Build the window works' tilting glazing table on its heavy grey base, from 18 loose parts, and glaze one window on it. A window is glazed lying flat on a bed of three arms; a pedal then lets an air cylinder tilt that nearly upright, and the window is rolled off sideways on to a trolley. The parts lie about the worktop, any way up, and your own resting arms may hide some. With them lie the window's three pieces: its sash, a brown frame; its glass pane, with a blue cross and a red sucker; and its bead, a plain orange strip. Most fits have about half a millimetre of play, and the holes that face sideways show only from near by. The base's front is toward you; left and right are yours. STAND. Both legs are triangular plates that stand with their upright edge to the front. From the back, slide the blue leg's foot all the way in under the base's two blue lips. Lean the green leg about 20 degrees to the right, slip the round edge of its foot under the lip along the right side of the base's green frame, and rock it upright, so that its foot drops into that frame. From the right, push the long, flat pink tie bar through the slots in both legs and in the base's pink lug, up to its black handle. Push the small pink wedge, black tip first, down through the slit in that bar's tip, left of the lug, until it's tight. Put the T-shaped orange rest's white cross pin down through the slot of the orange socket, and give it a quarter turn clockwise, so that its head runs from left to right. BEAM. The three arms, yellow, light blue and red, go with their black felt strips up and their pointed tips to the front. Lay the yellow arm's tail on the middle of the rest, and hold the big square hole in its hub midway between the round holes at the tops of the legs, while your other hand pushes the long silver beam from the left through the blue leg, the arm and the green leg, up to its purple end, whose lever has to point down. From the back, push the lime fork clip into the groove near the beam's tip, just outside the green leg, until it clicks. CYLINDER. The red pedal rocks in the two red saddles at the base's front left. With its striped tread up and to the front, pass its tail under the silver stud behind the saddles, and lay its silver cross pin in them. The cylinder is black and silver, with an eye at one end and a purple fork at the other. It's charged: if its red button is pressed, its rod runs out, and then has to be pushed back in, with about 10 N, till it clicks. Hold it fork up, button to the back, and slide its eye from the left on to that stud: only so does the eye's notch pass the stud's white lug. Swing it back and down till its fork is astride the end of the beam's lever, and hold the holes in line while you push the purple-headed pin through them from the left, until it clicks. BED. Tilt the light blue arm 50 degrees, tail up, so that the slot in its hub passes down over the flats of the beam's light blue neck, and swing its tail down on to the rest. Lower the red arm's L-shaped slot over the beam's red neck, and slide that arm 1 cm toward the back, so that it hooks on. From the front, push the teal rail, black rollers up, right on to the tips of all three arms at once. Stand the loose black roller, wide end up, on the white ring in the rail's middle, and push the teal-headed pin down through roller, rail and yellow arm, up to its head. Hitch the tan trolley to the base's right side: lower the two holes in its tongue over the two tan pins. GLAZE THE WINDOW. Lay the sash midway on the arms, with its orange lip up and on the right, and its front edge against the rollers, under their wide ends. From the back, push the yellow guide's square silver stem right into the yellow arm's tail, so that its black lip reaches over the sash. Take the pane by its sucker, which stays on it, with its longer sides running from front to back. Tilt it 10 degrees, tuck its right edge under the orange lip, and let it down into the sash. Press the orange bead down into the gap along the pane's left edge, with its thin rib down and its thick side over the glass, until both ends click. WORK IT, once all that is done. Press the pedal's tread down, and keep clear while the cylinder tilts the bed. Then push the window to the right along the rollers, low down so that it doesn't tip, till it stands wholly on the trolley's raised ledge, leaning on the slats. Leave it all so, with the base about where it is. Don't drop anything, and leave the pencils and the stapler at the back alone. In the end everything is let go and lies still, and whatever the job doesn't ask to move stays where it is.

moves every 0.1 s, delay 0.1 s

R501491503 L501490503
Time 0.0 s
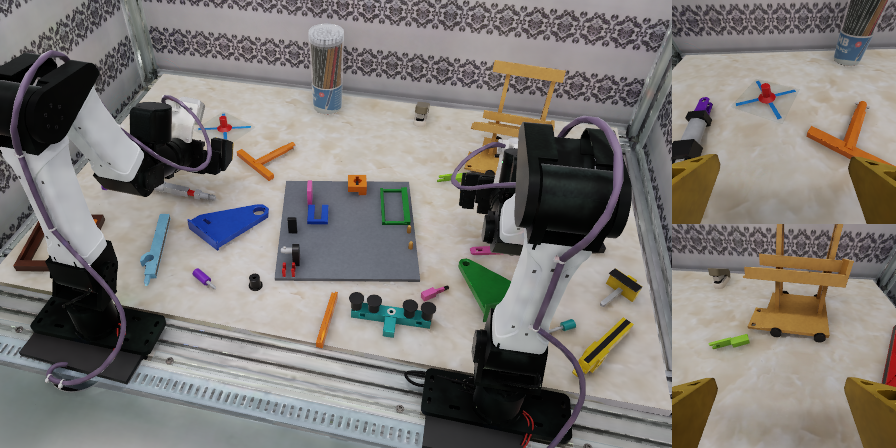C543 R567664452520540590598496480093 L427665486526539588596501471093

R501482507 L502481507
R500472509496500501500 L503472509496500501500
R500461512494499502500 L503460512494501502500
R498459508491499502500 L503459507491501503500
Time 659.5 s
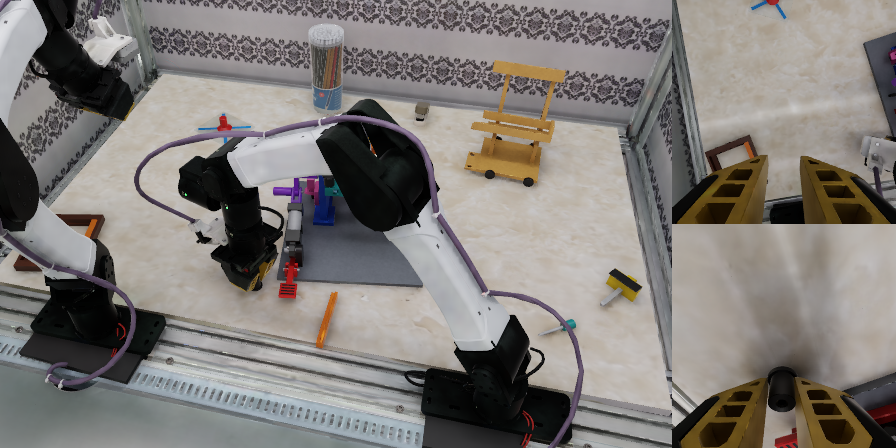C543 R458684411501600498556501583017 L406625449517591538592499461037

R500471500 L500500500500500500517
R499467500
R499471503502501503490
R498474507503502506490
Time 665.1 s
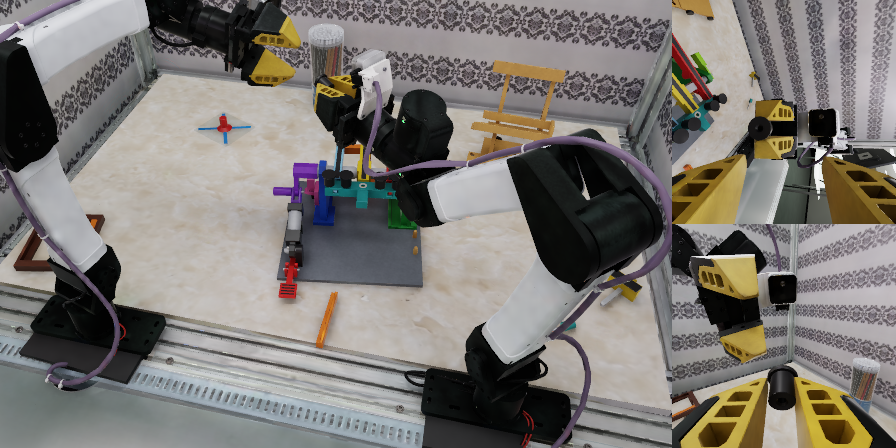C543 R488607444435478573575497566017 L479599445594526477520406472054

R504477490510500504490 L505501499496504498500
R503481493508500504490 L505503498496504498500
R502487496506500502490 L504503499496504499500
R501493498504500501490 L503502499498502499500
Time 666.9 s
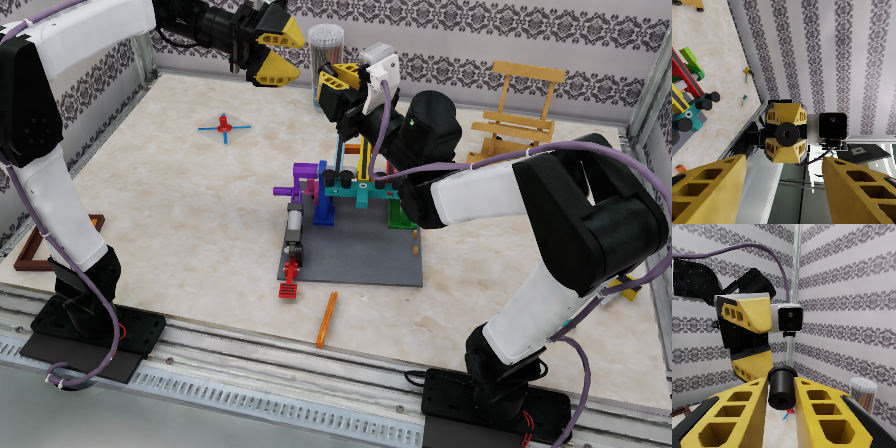C543 R489601441436468570575494566017 L480599444593524473516405474054

hold
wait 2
L503502500500500500492
L506502498500500500492
L510502498
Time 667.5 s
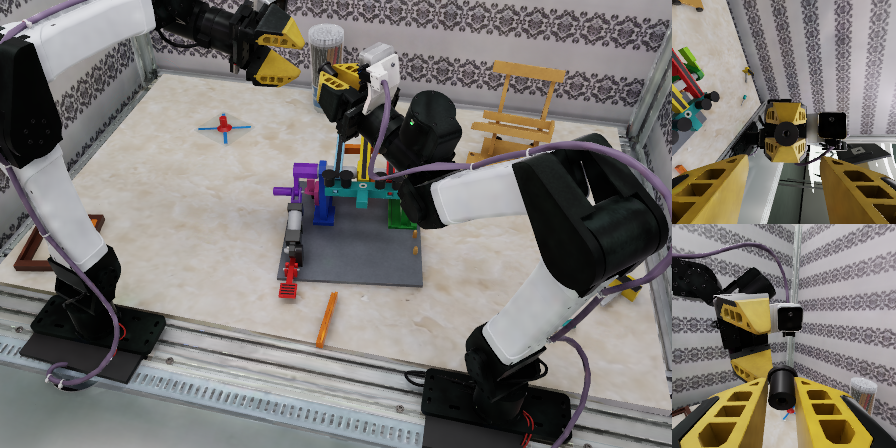C543 R489601441436468570575494566017 L481599443593524472516405475047

L511499500502498500500
L511498501503497500500
L510499501502497500500
L510500501502498500500
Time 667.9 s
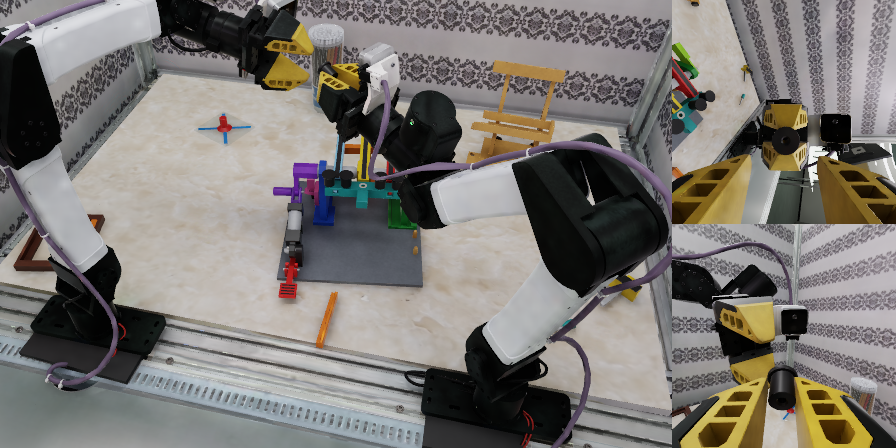C543 R489601441436468570575494566017 L484600442593524471516405474046

L510501502
L508501503
L507502503
L508503503
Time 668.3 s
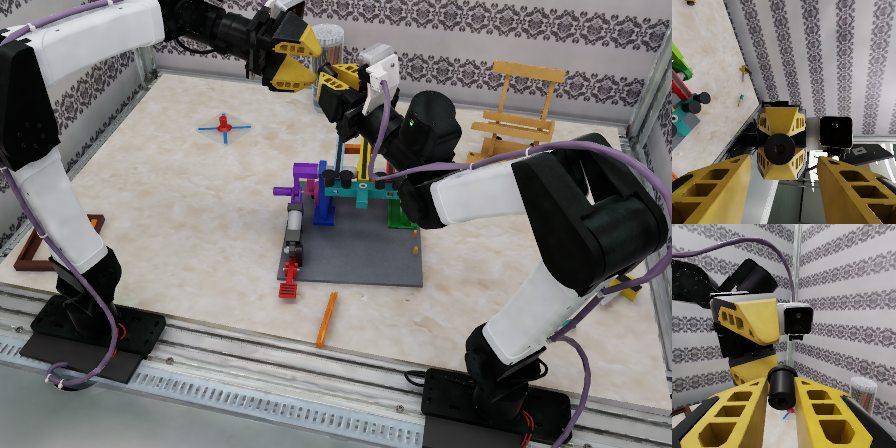C543 R489601441436468570575494566017 L486600441593524471516405474046

L507503503
L508502503
L508502504
L506502504
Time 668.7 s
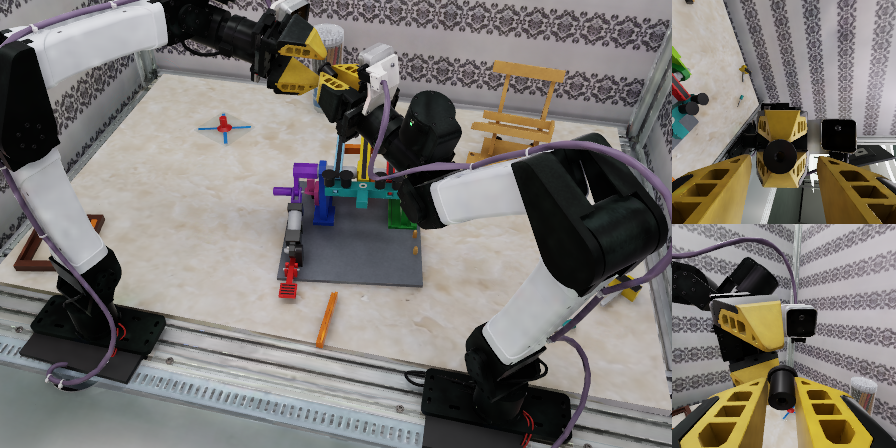C543 R489601441436468570575494566017 L488600440593524471516405474046

L504503505
L503502506
L502502505
L502502505
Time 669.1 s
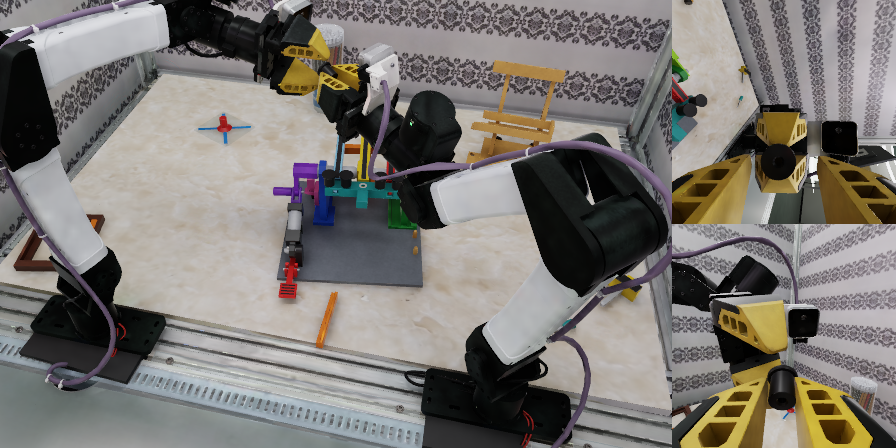C543 R489601441436468570575494566017 L489600440593524471516405474046

L502502505
L502502504
L502502503
L501502502
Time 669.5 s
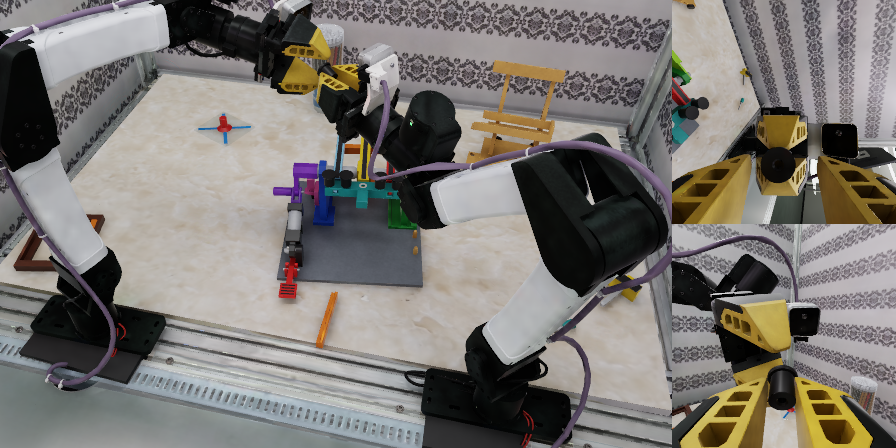C543 R489601441436469570575494566017 L489600441593524473517405473046

L501502502
L501502501
L501502501
L501502501
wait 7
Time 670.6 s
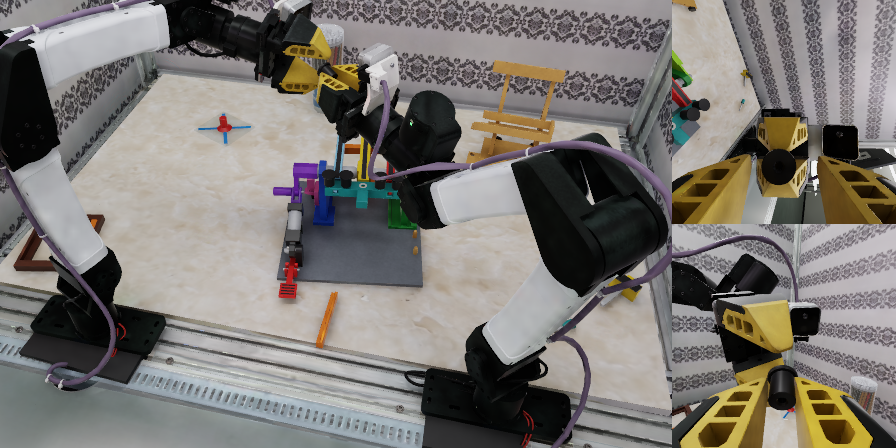C543 R489601441436469570575494566017 L490601441593524473517405473046

hold
hold
hold
L500499500500500500460
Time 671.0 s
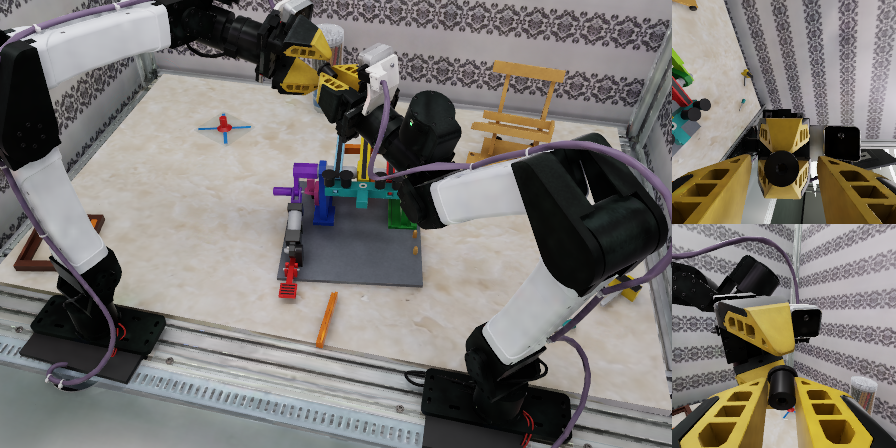C543 R489601441436469570575494566017 L490601441593524473517405473046

L500499500500500500460
L500499500500500500475
L500499499500500499478
L500499499500500499478
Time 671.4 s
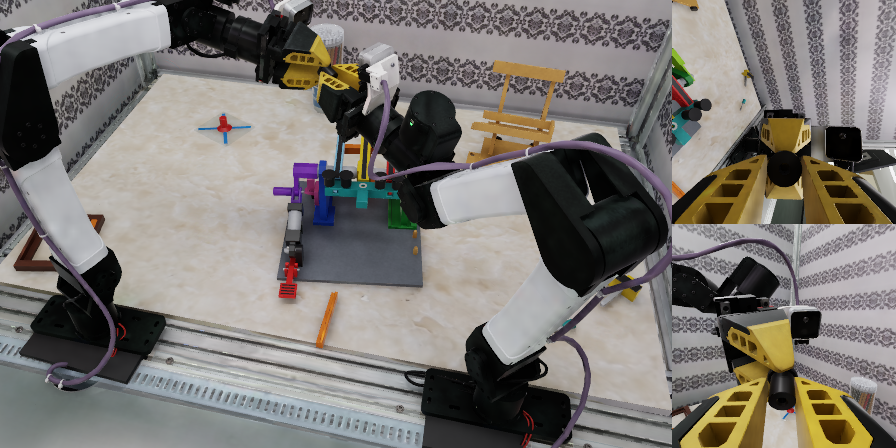C543 R489601441436468570575494566017 L490601441593525474517405473023

L500499499500500499478
hold
L499498499
L499498499
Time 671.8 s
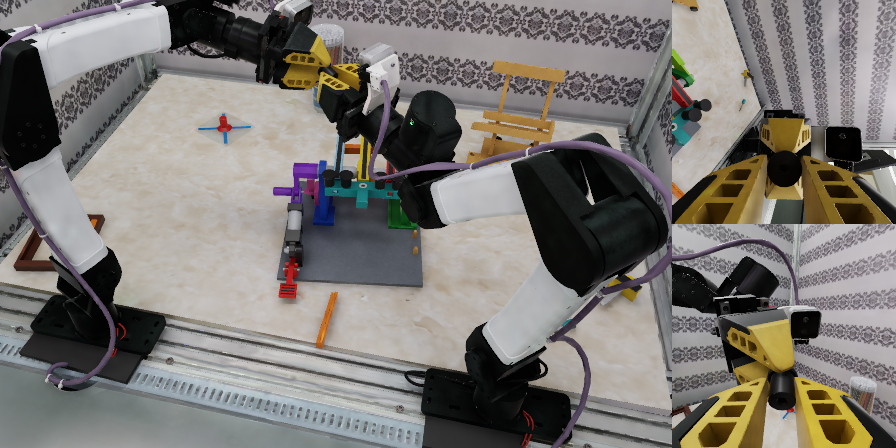C543 R489601441436468570575494566017 L490601441593524474517405473023

L499498499
L499498499
L499498499
L499498499
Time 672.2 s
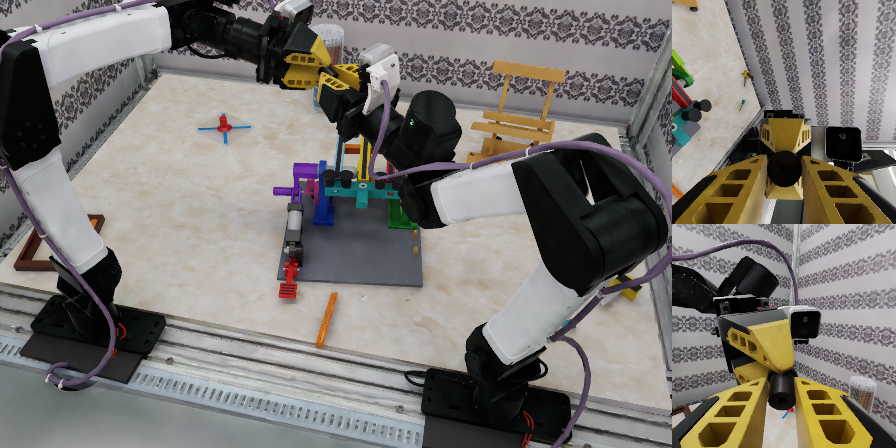C543 R489601441436469570575494565017 L490601441593524474517405473023

L499498499
L499498499
L499498498
L499498499
L499498499
L499498498
R500500501500500500514 L499498499
R500501501500500500512 L499498499
R500500501500500500510 L499498499
L499499499
R501498500
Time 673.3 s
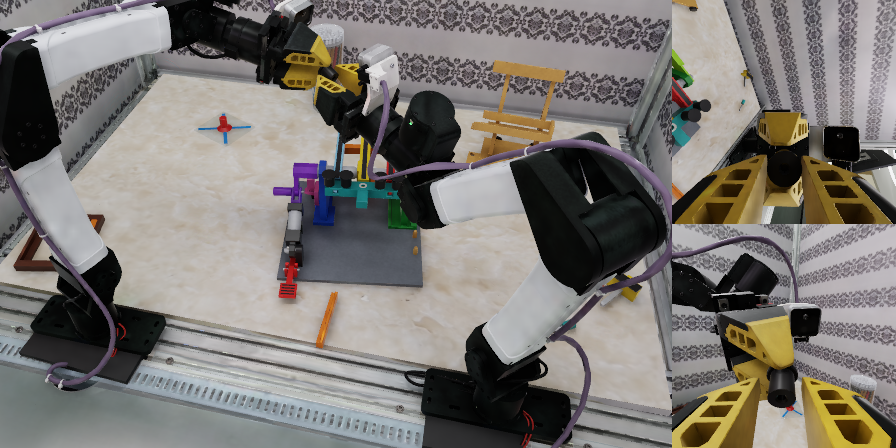C543 R489602442436469571575494565029 L490601441593524474517405473023

R500498500
R506501493
R512504485
R517507478
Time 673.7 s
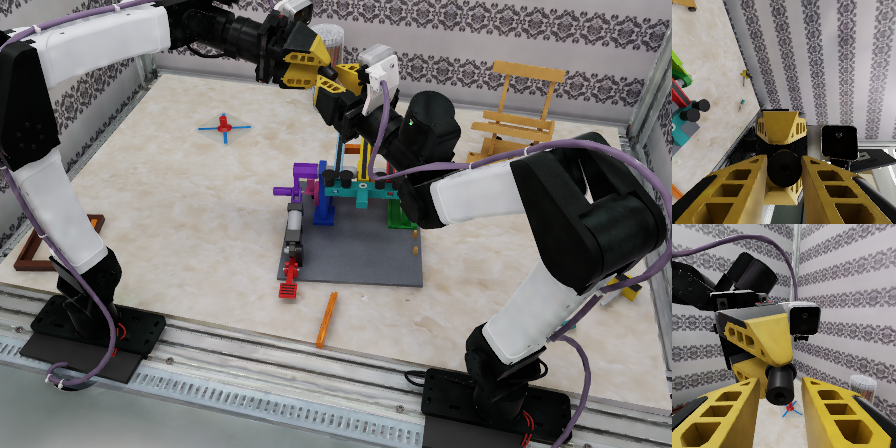C543 R489602441436469571575494566029 L490601441593524474516405473023

R522508473
R520504479 L503504501503500502490
R516502485499500501500 L506508502507500503490
R516506498494502500500 L512516503515501505490
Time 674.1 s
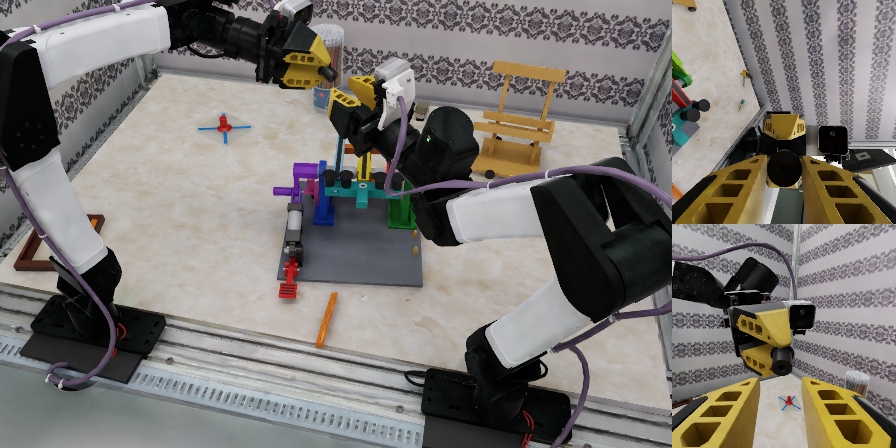C543 R495603435437468571576493565029 L490601441593524473516406471023

R518512507489504498500 L516524507521500508490
R523523517482507497500 L518529510524501510490
R525530523478509496500 L517535514525500512490
R520523518482507498500 L513533514519500512490
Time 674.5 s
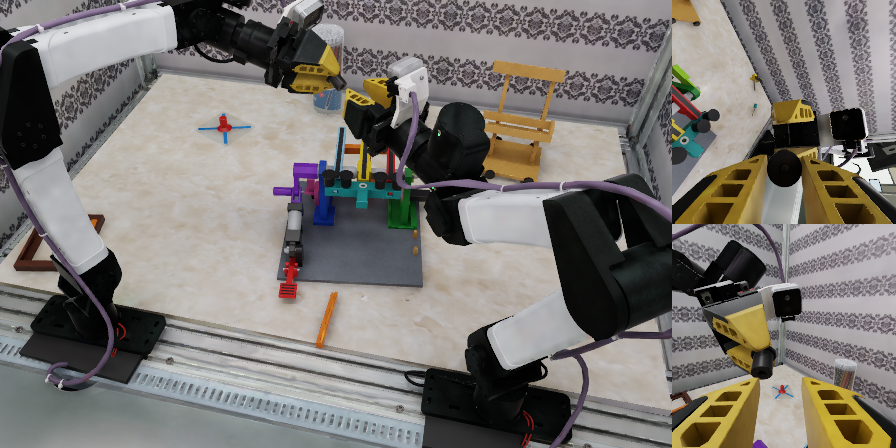C543 R501608440441480578580498560029 L494605440591533476518414452023

R522521517483508499500 L511533512519501512490
R527521517483510499500 L512531511520502512490
R526516515485510500500 L511528509518503511490
R530517514485511500500 L511530508518504512490
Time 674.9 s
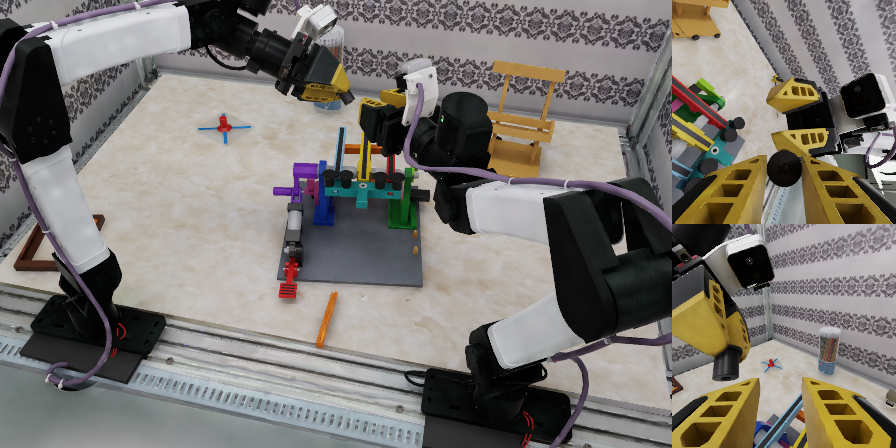C543 R507614445446494584584504554029 L497610440589542480522424439023

R533520514484512501500 L510531508519505513490
R530515512487511501500 L509528508516504512490
R531517510486512501500 L508529507517505513490
R533520510485512501500 L507530507518506513490
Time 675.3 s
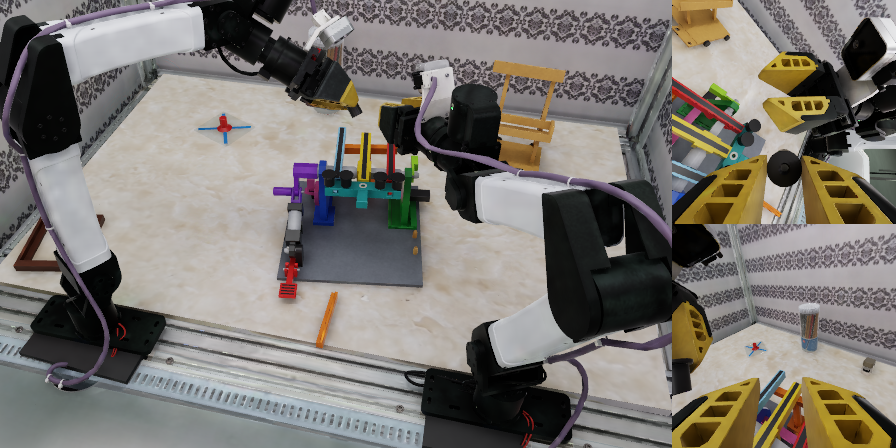C543 R516621450455509589589511544029 L500616440584552484524438425023

R531518508487512501500 L506527506515505512490
R533521507486513502500 L506529505516507513490
R534525506484513502500 L506530505517508514490
R531520506486512502500 L505526506514507512490
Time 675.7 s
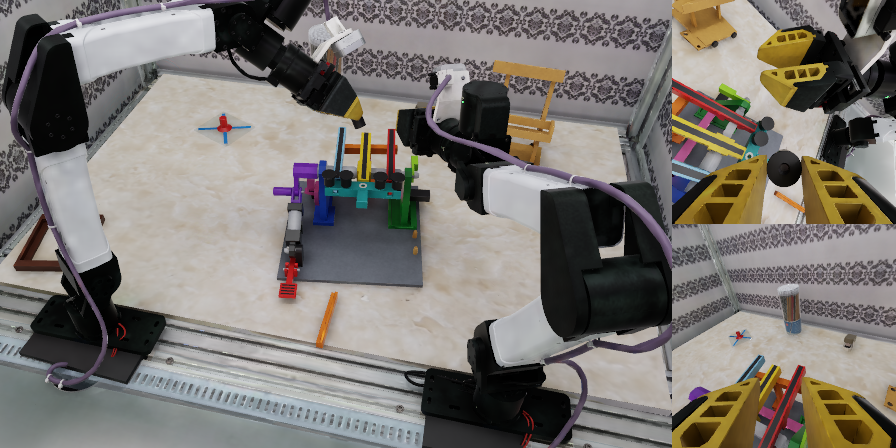C543 R526627452465522591593516532029 L502621440578561487522453415023

R534522503485513502500 L504528504515508513490
R535524501484513502500 L502529504516509514490
R531520500486512502500 L503526504514508513490
R532523498485513502500 L502527503514509514490
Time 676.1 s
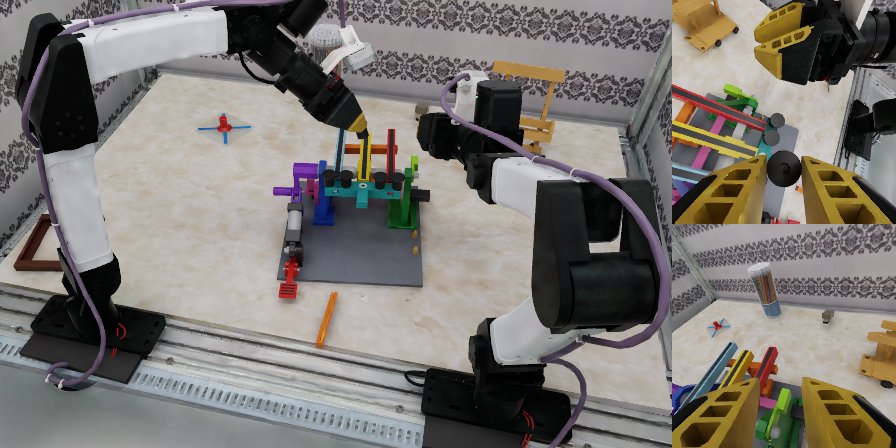C543 R536634453475535590596521518029 L503625439573568489517467407023

R534525495484513503500 L501528504515510515490
R530521495487512502500 L501525504513508513490
R532522492486513503500 L500526503513509514490
R533523490484514503500 L500527502514510514490
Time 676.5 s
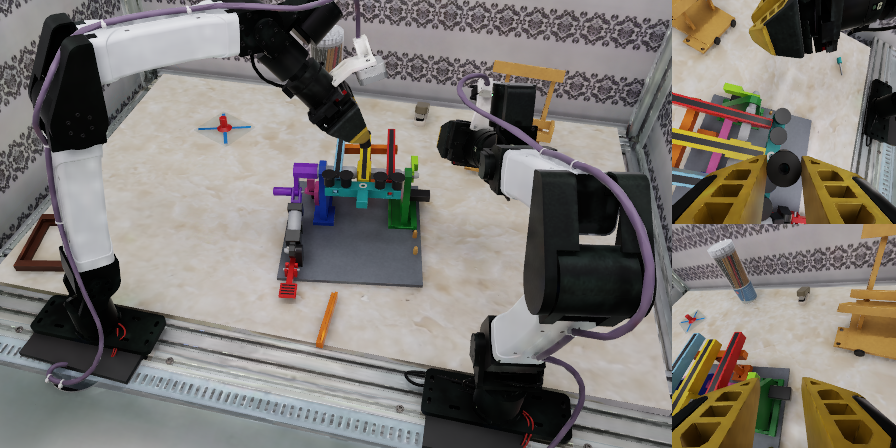C543 R544640452483547587597524506029 L504629438566574492510480403023

R529518492487512503500 L500524503511509513490
R531521488486513503500 L500524502510509513490
R531524484484514504500 L499523502510508513490
R527519486487512503500 L499520503508507511490
